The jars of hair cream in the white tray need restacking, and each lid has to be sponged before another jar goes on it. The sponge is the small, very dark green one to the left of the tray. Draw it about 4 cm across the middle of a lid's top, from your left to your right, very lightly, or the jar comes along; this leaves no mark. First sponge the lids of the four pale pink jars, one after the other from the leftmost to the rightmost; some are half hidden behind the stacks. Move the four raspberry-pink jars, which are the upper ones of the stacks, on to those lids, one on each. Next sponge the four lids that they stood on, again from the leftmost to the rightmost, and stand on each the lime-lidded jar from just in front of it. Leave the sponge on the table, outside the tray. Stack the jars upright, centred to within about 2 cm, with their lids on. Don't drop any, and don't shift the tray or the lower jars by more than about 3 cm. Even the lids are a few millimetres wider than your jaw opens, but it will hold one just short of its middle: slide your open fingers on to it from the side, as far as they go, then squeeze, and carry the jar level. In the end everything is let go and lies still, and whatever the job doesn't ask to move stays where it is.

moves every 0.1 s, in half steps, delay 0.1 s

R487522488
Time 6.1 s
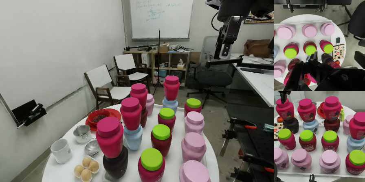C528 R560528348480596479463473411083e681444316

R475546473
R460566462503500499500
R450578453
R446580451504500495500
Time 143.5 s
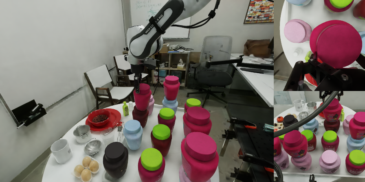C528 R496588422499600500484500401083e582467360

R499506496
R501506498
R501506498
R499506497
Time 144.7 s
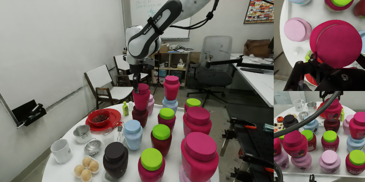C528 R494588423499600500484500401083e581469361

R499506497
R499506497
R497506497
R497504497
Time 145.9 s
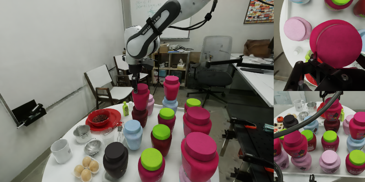C528 R493589423500600500483500401083e580470361

R501504496
R503504497
R503504499
R503504499
R501504498
R501504498
R501504498
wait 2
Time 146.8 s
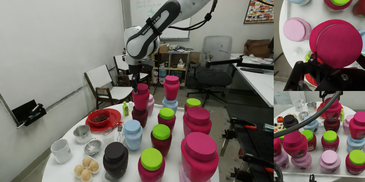C528 R493589422500600499483500401083e580470361

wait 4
R497500501
R495500503
R495500503
R492500504
R492498504
R492498504
R492498504
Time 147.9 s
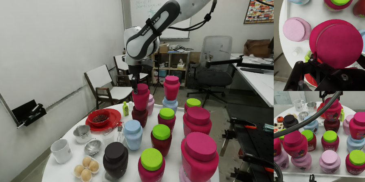C528 R493589423500600500483500401083e579471361

R493498502
R493498502
R493498502
R491498501
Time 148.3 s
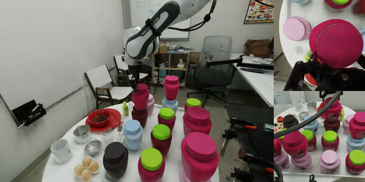C528 R492589423500600500483500401083e579471361

R491498501
R491496501
R489496501
R487494500
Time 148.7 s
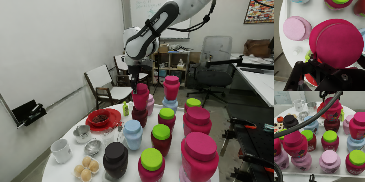C528 R492590423500600500483500401083e579472361

R485494501
R482494503
R480494502
R480492504
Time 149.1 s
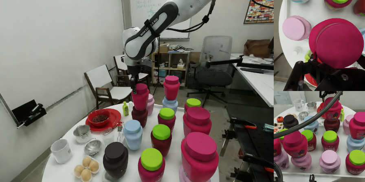C528 R491590423501600500483500401083e578473361

R477492505
R477490505
R481490508499504502500
R484490512501506503500
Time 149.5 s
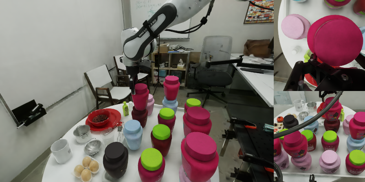C528 R489590422501600499482500402083e577474361

R488488513501510503500
R489488513501512503500
R493488515499514502500
R495488517499514502500
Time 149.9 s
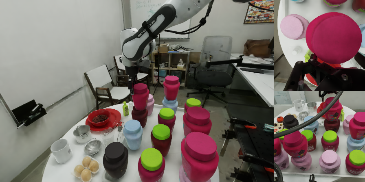C528 R488591423501600500477500403083e577475361

R496488518500514500500
R496488518502514501500
R498488518502514501500
R498488518502514501500
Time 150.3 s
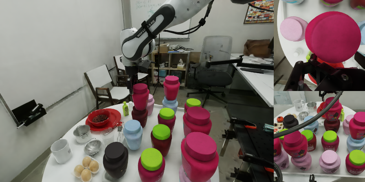C528 R488591423501600499470500405083e576475361

R500488519502514501500
R500488519500514500500
R500488519500514500500
R502488520499514502500
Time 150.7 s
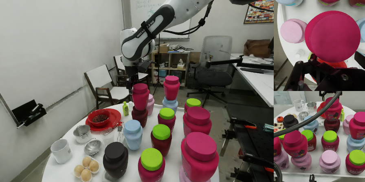C528 R488591424501600499464500407083e576476361

R503488518501510503500
R501488517502506501500
R501488515
R500488515
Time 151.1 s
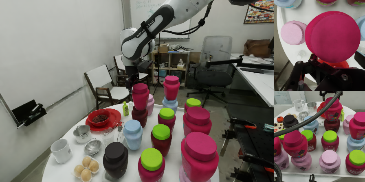C528 R488591424501600499461500408083e576476361

R500488515
R500488515
R498488512
R498490508
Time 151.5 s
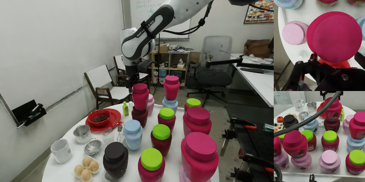C528 R489590426501600500460500408083e576476361

R497494503
hold
hold
hold
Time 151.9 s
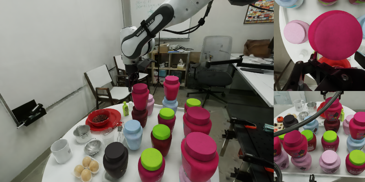C528 R489589426501600500460501408083e576476361

hold
R503502499
hold
R504502499
R506502500
R506502500
R508502501
R508502501
R510502501
R510502501
R513500500
R513500500
R513500500
R513500500
R513498498
R513498498
R513498498
R513496498
R513496498
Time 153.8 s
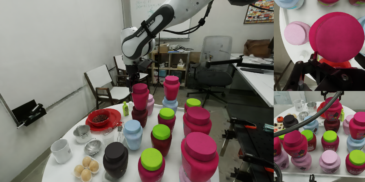C528 R490590426502600500460500408083e576476361

R514494496
R514494496
R514492496
R514492496
R514490496
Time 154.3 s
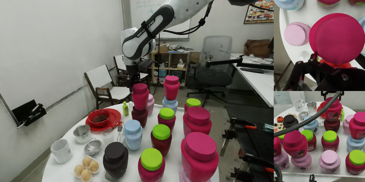C528 R490590426502600500460500408083e576476361

R514490496
R514490496
R514490496
R514490496
R514492496
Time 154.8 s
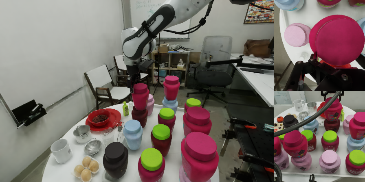C528 R491590426502600500460500409083e577475361

R512494495
R509498497
R509500497
R507502498
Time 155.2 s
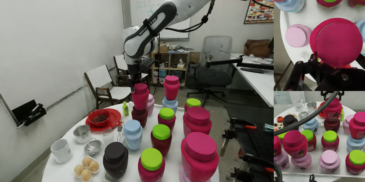C528 R492589425501600500460500409083e578473361

R507502498
R507500498
R507500498
R507500498
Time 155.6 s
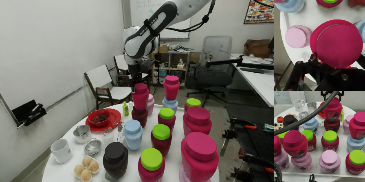C528 R493589425501600500460500409083e578472361

R505500497
R504500499
hold
hold
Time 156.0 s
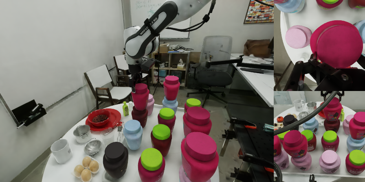C528 R493589425501600500460500408083e578472360

hold
hold
hold
hold
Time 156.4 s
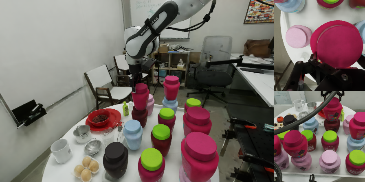C528 R494589425501600500460500408083e579472360

hold
hold
hold
R498500499500500500460
R498500499500500500460
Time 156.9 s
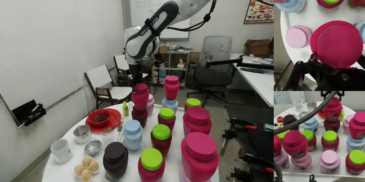C528 R494589425501600500461500408082e579471360

R498500499500500500460
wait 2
R498500499
R498488499
R498476499
R500458500
R500442500
R501444498
R499446497
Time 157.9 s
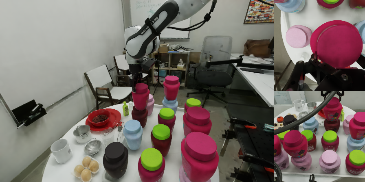C528 R494588425500600500461500408081e579471360

R498448499
R498450499
R498452499
R498452499
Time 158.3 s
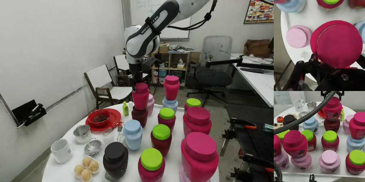C528 R494587425500600500461500408081e579470360

R498454499
R497466501
R497482501
hold
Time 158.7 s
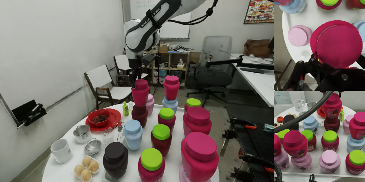C528 R493580424500600499461499408081e581468359

R499512502
R501514503
R499514504
R496510505
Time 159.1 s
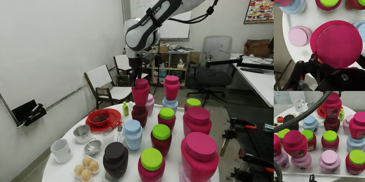C528 R494581424501600499461499408081e581467359

R494506506
R493504508
R493500508
R493498508
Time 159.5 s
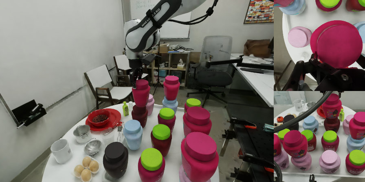C528 R494582424501600499461500408081e581468359

R493498508
R494500506
R496502505
R497502503
hold
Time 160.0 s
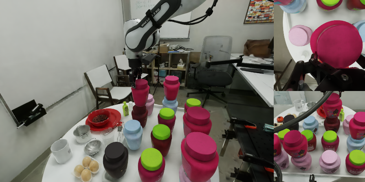C528 R493582425501600500461500408081e580468359

hold
hold
hold
hold
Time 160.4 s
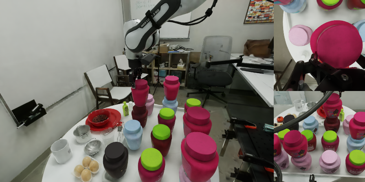C528 R493582425501600500461500408081e580468359

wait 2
R522500490
R542500482
R568500471
R593496458
R609490449
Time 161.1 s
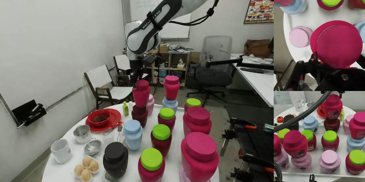C528 R499584424501600501460501409081e583465358

R617482443
R621480438
R621478436
R620480433497494501490
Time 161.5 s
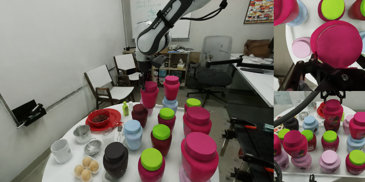C528 R510584420501600501458502409081e588458356

R619480435497494503490
R617482435497494503490
R617482436497494503490
R617482436497492501490
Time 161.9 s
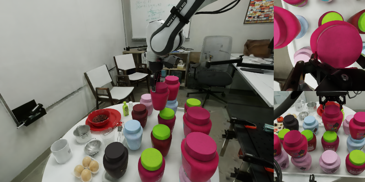C528 R526584413502600500458501409081e597449352

R616480438499492502490
R614480438499492504490
R614480438499492504490
R612480437499494504490
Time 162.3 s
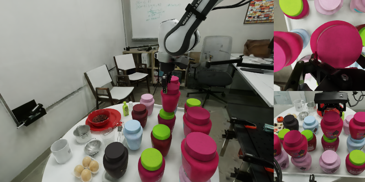C528 R538585409502600500458501409081e603444349

R612480439499494504490
R612480439499494504490
R609480442498492506490
R582478453498492506490
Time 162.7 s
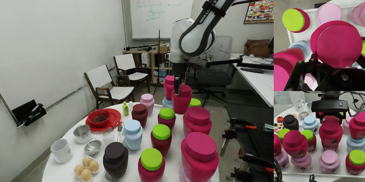C528 R554585402503600500458501409081e612439345

R575482457500492506490
R567484462500494506490
R564488464501494504490
R554490469501494504490
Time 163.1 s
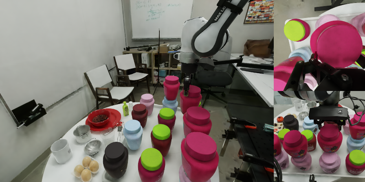C528 R561585399502600500458501409081e617437343

R544498474501494504490
R532502479500494506490
R526506483501494504490
R523508486499494504490
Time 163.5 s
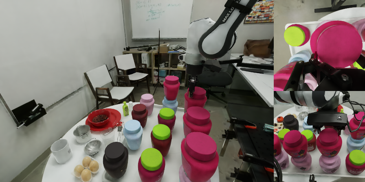C528 R565586396502600500459501409081e619436342

R523508488499494504490
R520508490499496504490
R517512493499496504490
R515514492
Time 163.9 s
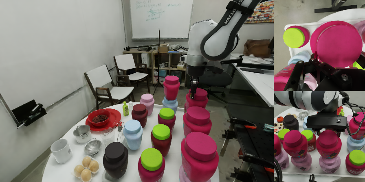C528 R566587396502600500459501409081e619436342

R513512494499496504490
R513508494499496504490
R511504493499496504490
R511504493499496504490
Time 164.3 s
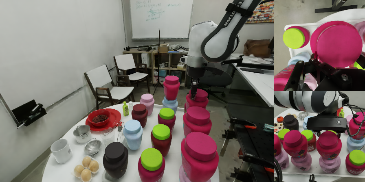C528 R566588396502600501459501409081e619437343

R511504493499496504490
R511504493499496504490
R511504493
R511504491
R509504490
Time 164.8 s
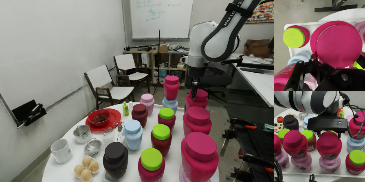C528 R567588396500600501460501408081e619436343

R507504492
R507504492
R504504493
R504504493
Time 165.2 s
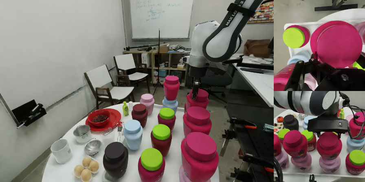C528 R567588396499600501461501408081e620436343

R504504493
R504504493
R504504495
R504504495
R504504495
R504504495
R504504495
R504504495
R504504495
R504504495
R504504495
R504504495
R503504497
R501504496
R501504496
R501504496
R501504496
R501504496498500499514
R501504496
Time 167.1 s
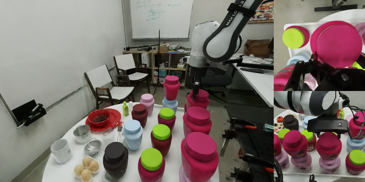C528 R567588395500600500461500408082e620436342

R501504496
hold
R496500505
R495498509
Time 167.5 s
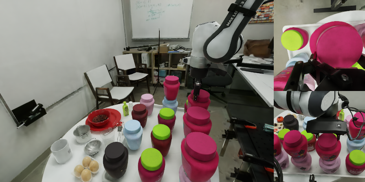C528 R568589394500600499460499408083e620436342

R495498509
R495498509
R495498509
R495498509
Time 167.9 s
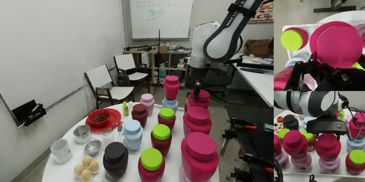C528 R568589394500600499461499408083e619436343

R488496511
R483496514
R481496515
R479496514
R477496512
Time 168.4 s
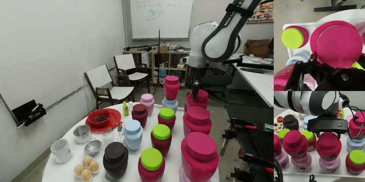C528 R566589395500600500461500408083e619437343

R477496512
R482498509
R486498506
R491500503
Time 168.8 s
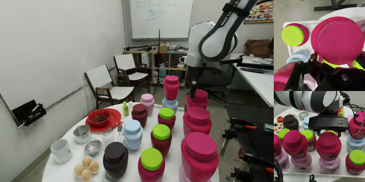C528 R565588397500600500461500408083e618437343

R491500501
R493498502
R493498502
R493498502
R496500501
